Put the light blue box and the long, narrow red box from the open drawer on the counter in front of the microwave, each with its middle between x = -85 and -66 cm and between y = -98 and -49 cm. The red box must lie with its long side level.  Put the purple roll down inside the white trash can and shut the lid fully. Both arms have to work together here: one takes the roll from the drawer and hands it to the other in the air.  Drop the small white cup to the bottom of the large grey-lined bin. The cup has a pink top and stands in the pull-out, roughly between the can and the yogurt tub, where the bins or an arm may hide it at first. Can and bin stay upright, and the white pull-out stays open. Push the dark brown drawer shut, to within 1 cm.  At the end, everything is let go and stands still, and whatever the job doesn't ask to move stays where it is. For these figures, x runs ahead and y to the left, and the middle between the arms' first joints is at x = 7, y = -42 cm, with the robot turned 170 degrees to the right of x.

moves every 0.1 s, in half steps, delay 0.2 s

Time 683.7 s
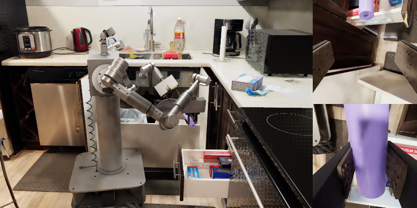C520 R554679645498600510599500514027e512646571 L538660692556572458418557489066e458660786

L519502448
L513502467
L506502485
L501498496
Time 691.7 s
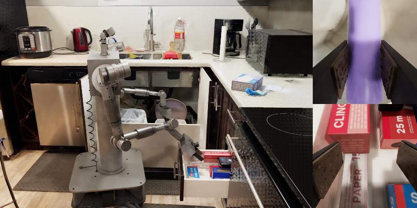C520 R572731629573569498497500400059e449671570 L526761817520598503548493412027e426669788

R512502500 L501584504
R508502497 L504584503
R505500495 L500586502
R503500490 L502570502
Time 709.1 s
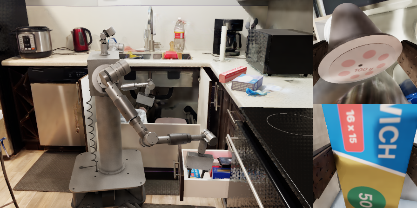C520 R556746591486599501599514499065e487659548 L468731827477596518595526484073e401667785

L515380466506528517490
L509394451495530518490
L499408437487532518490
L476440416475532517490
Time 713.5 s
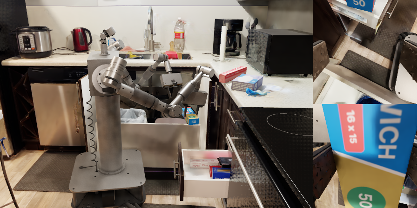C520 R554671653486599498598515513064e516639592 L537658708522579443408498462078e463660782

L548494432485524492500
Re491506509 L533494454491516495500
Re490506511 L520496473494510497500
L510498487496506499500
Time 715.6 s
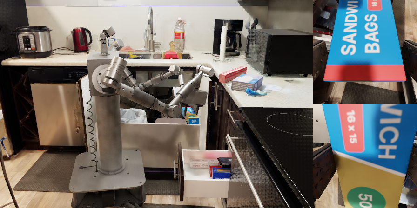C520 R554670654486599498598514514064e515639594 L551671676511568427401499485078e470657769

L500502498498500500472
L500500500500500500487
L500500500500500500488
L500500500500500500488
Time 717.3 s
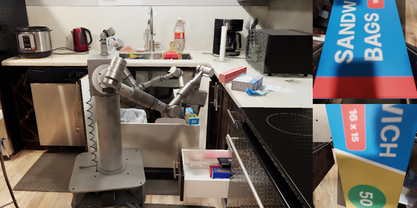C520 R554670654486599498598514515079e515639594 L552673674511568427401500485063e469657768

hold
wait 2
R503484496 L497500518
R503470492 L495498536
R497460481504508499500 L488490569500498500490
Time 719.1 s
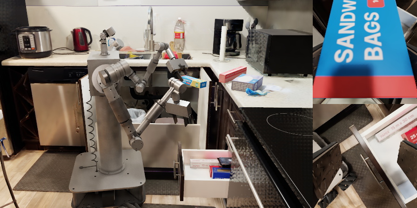C520 R536674628524592531580499440057e465667569 L554628725547570446426499433063e475652784

R454572451515550480486 L565412572500458498490
R456576451515550480483 L584428566500462498490
R458580454515548478486 L600444561500466498490
R466596455511546477483 L614470549500472500490
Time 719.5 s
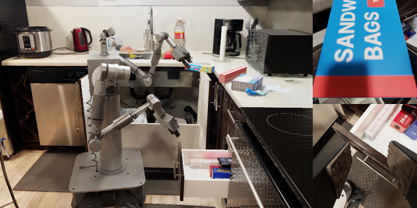C520 R529688619551581528552497415034e417662562 L567609741562569464450500413063e489639787

R474608456509546477486 L624486538500478498490
R487604466507540477490 L625498530502480498490
R498602473505532480493 L623506528502482500490
R509580481502524486491 L622508525500484500490
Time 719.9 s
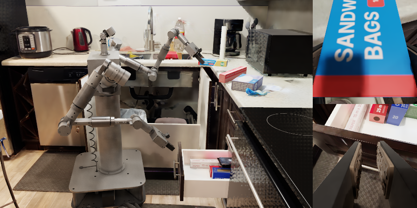C520 R524708610573568513519499402012e386643568 L592603751569569477469500405063e497628788

R512560486501518490493 L620506525500484500490
R521530493503510492500 L596512518500488500490
R525512497 L573524512500492500490
R518502501 L546532504
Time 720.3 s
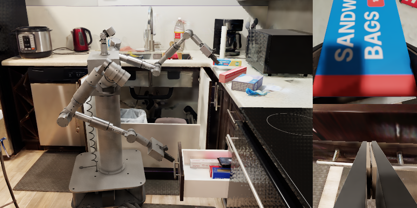C520 R526723606580559502502500400000e383639587 L618606756571569486481499402063e503619786

R504500501 L520534499
L508530499
L502520500
Re502504488 L500508500
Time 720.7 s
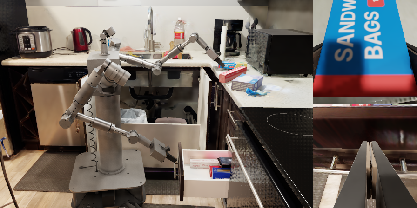C520 R529723607582558502502500400000e385641588 L626612758571569488484499401063e504616784

Re502504488
hold
hold
hold
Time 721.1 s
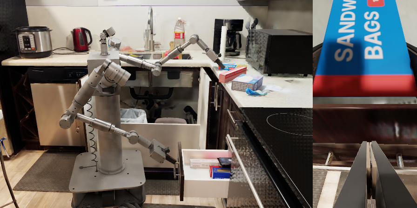C520 R528724605581559501501500400000e385642587 L626614758571569488484499401063e503618784

hold
R508500501 L500500500500500500516
R516500500 L500500500500500500516
R520498499 L500502500500500500506
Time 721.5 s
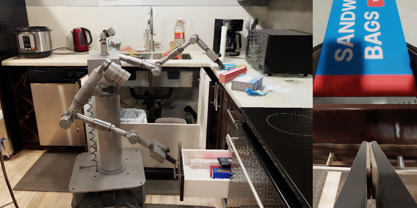C520 R529724606581559501501500400000e386642587 L626614758571569488484499401068e503618784

R520500501
R518500501 L490490503
R518500499 L479478505
R522500499 L454460508
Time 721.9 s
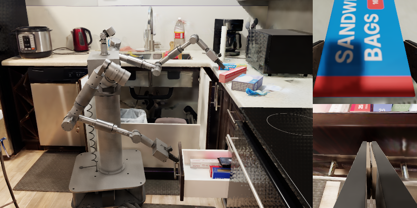C520 R533723606581558502502501400000e388645586 L626613758571569488484499401078e503618785

R524500499e521524477 L432444509
R528500500e526526471 L412456510
R533498499 L400468506
R536498499 L412480506
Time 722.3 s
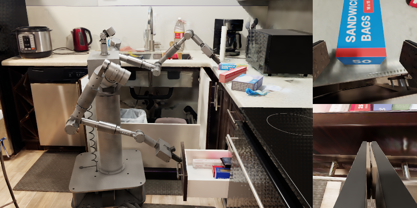C520 R538723606581558502501502400000e392649584 L615604759572569488484500401078e502619786

R540500500 L429488504
R547500499 L449492503
R551498497e548534474 L467496501
R553498497e553534471 L486498500
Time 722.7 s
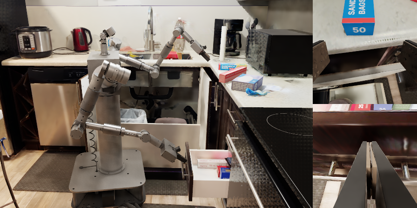C520 R545723606581558502502501400000e399654581 L597599760572569489484501401078e499623789

R557498498
R561498499
R563498499
R563498497
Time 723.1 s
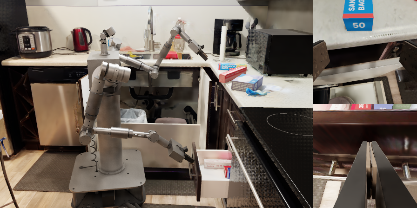C520 R557723606581559502502501400000e410661577 L594599760572569489484501401078e499624790

R563498497
R563498497
R563498497
R563498499
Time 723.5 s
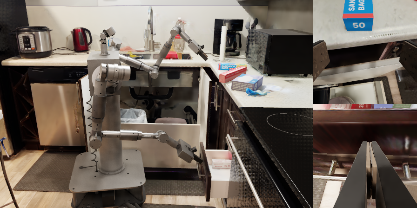C520 R570724606581559502502501400000e422666575 L594599760572569489484501401078e499624790

R563498499
R563498497
R563496497
R563496497
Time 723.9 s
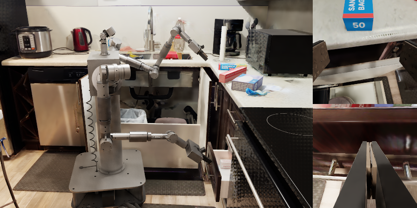C520 R583724605581559502502501400000e435669574 L594599760572569489484501401078e499624790

R561498497
R559498496
R555496498
R549498499
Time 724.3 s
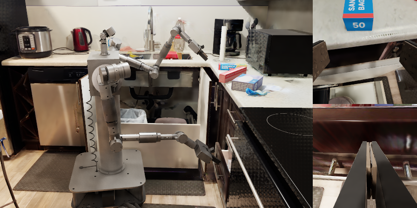C520 R595724605581559502502501400000e448670573 L594599760572569489484501401078e499624790

R543498498
R535498497
R531498498
R524498499
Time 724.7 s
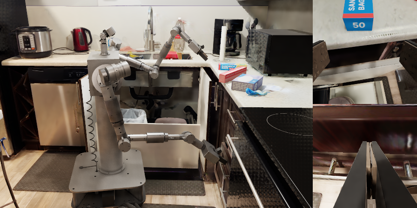C520 R605724604581559502502501400000e457670573 L594599760572569489484501401078e499624790

R518498499
R512500498
R510500497
R506498499
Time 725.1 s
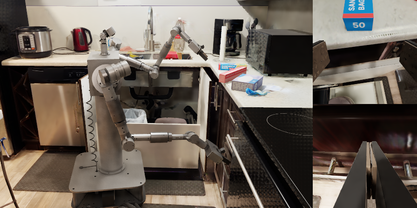C520 R609725604581559502502501400000e461669573 L594599760572569489484501401078e499624790

R502498498
R488498498
R474494498
R450476499500500500514
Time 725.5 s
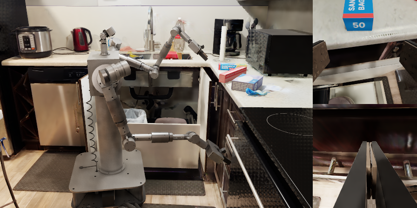C520 R610724604581559502502501400000e461669573 L594599760572569489484501401078e499624790

R426466496500500500511
R420450493500502500524
R421438491500502500520
R432448492498500502519
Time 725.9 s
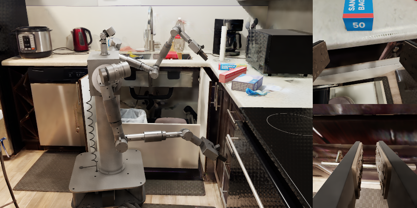C520 R600717603582558502502501400020e451670572 L594599760572569489484501401078e499624790

R447460492498500502513
R464470495500500500508
R478482497
R488492496
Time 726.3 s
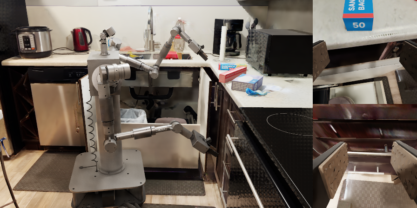C520 R587706602581558501502500400047e439669571 L594599760572569489484501401078e499624790

R496498497
hold
hold
hold
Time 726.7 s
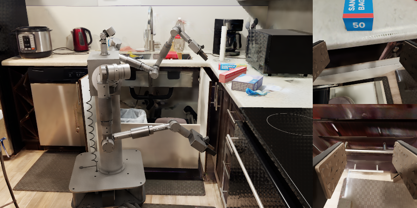C520 R584705601581558501502500400049e437669570 L594599760572569489484501401078e499624790

hold
hold
hold
hold
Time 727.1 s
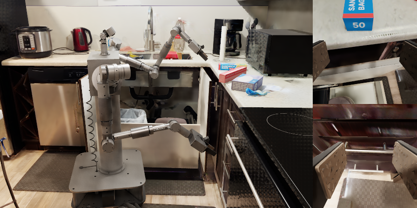C520 R584705601581558501502500400049e437669570 L594599760572569489484501401078e499624790

hold
hold
hold
hold
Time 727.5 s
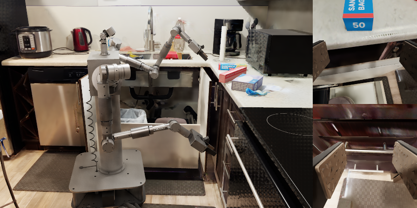C520 R584705601581558501502500400049e437669570 L594599760572569489484501401078e499624790

hold
hold
hold
hold
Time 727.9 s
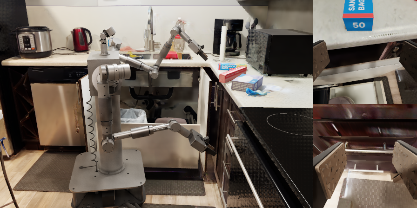C520 R584705601581558501502500400049e437669570 L594599760572569489484501401078e499624790

done
